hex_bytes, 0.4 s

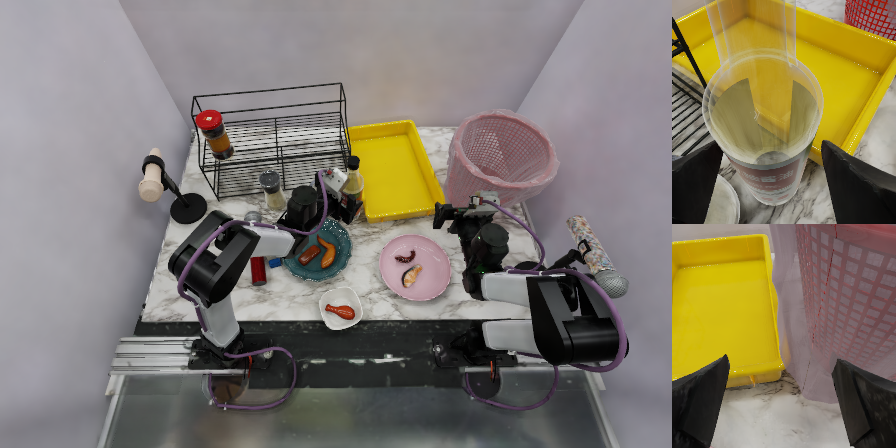R 324 724 473, -4 3 100, 100 1 4, 88. L 36 732 514, 68 13 72, 73 0 -68, 79. Camera 852, 0 87 49, 100 0 0

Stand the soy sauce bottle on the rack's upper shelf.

8008008008008008000007FF8018838008008001B5
